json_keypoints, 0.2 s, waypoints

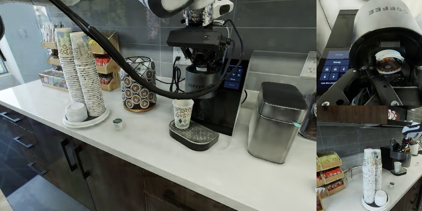R 736 -328 304, 46 3 -89, -7 100 0, 43. Camera 167 -546 460, 71 52 -47, 58 -81 -2
{"arm": {"points": [681.6, -331.7, 410.9, 738.7, -359.2, 304.2, 734.2, -296.0, 304.3]}}

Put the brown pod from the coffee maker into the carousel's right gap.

{"arm": {"points": [682.4, -331.3, 461.4, 737.1, -338.6, 354.3, 735.4, -315.8, 354.3]}}
